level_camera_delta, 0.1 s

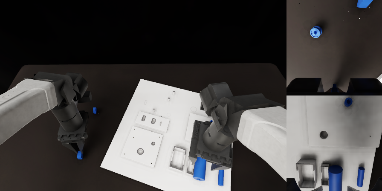R 165 499 126, 3 100 7, 96 -1 -29, 50. L -203 532 177, 1 99 -10, 100 0 9, 10. Camera 559, 0 80 59, 100 1 0

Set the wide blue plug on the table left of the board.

R500516500501500500499 L500500500500500500490
